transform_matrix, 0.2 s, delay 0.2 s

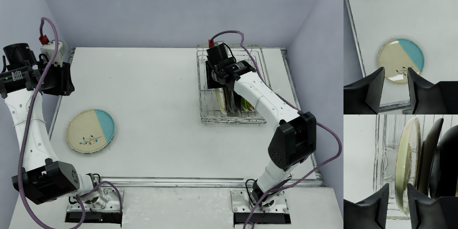R 409 -145 203, 66 0 -75, 9 -99 8, 28. L 307 378 308, 69 -13 -72, -18 -98 0, 36. Camera -164 16 962, 49 1 -87, 1 -100 0
right matrix: 0.749 0.092 0.656 0.409 0.119 -0.993 0.003 -0.145 0.652 0.076 -0.755 0.203; gripper: 0.028
left matrix: 0.704 -0.179 0.687 0.307 -0.126 -0.984 -0.128 0.378 0.699 0.004 -0.716 0.308; gripper: 0.036

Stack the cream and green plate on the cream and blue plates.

right matrix: 0.757 0.106 0.645 0.408 0.128 -0.992 0.013 -0.143 0.641 0.072 -0.764 0.196
left matrix: 0.704 -0.181 0.687 0.307 -0.126 -0.984 -0.130 0.377 0.699 0.005 -0.715 0.308
